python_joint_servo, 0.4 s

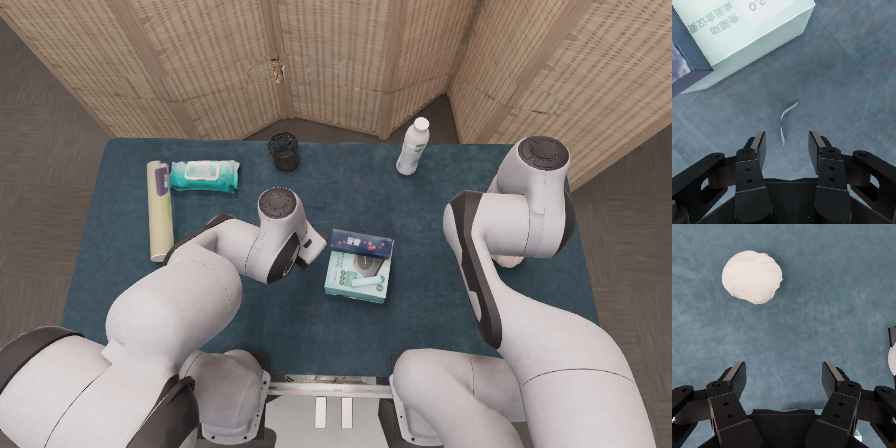R joints -7 -40 -6 -155 -13 115 49, 316 -355 289, -2 -14 -99, -98 18 0, 66. L joints -17 -16 -11 -165 -7 150 61, 313 92 122, 1 -1 -100, -79 61 -1, 38. Camera 28 -9 1103, 35 0 -94, 1 -100 1
right.servo_j([-0.126, -0.705, -0.104, -2.710, -0.222, 2.008, 0.853])
right.gripper.move(0.066)
left.servo_j([-0.295, -0.287, -0.193, -2.883, -0.122, 2.609, 1.069])
left.gripper.move(0.038)

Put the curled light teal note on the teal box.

left.servo_j([-0.267, -0.094, -0.186, -2.855, -0.044, 2.761, 1.118])
